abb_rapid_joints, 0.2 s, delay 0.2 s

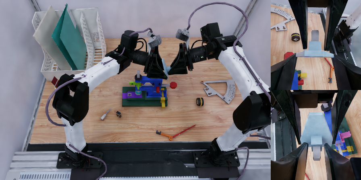R joints 11 93 92 -61 -64 -36, 301 -97 280, 3 92 -39, 92 -18 -36, 28. L joints -33 106 87 -2 69 -1, 302 -75 265, -22 -97 -13, -92 16 36, 60. Camera -200 51 920, 53 0 -85, -1 -100 -1
T_ROB_R: MoveAbsJ [11.3,92.8,92.5,-60.6,-63.7,-35.9], vmax, fine, tool0;
T_ROB_R: g_MoveTo 27.8;
T_ROB_L: MoveAbsJ [-32.8,105.9,86.6,-1.6,68.6,-0.9], vmax, fine, tool0;
T_ROB_L: g_MoveTo 59.8;

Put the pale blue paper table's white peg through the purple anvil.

T_ROB_R: MoveAbsJ [4.4,96.0,102.0,-82.3,-66.5,-52.1], vmax, fine, tool0;
T_ROB_R: g_MoveTo 28.1;
T_ROB_L: MoveAbsJ [-32.4,105.5,86.3,-2.6,69.5,-0.5], vmax, fine, tool0;
T_ROB_L: g_MoveTo 18.5;
